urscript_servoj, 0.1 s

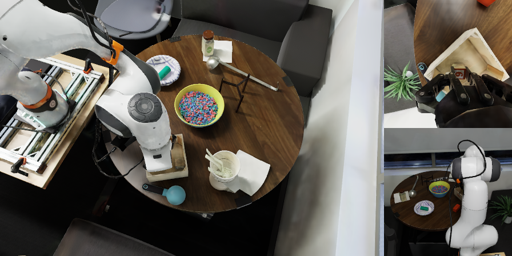R joints 1 10 -9 -123 2 133 5, 559 -66 43, 0 1 -100, 23 97 1, 30. Camera 738 -277 817, -15 41 -90, 93 36 1
servoj([0.0252, 0.1670, -0.1494, -2.1433, 0.0329, 2.3281, 0.0810])
rq_move(168)

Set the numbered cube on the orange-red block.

servoj([0.0289, 0.0742, -0.1512, -2.0905, 0.0081, 2.1771, 0.0967])
rq_move(255)
